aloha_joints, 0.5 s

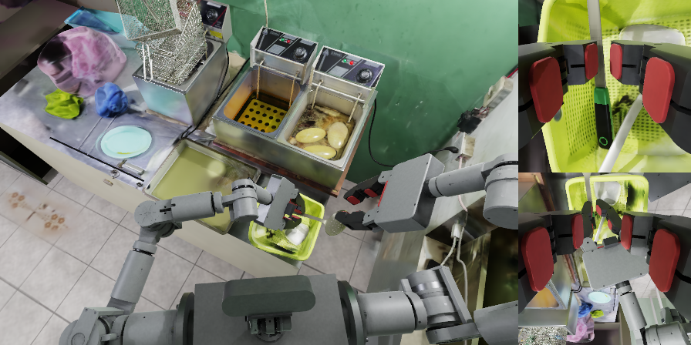R joints 81 54 -22 -90 -25 -93 0, 289 -260 399, 22 36 -91, -85 53 1, 57. L joints -4 108 -3 -67 -89 65 36, 390 -161 82, 9 -46 -88, -80 49 -33, 26. Camera -14 12 1239, 47 -2 -88, -7 -100 -2
[-0.061, 1.886, -0.048, -1.175, -1.554, 1.134, 0.621, 0.24, 1.413, 0.951, -0.389, -1.574, -0.431, -1.627, 0.008, 0.53]

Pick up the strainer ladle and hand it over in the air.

[-0.044, 1.907, -0.022, -1.144, -1.544, 1.097, 0.624, 0.41, 1.413, 0.951, -0.389, -1.574, -0.431, -1.627, 0.008, 0.66]
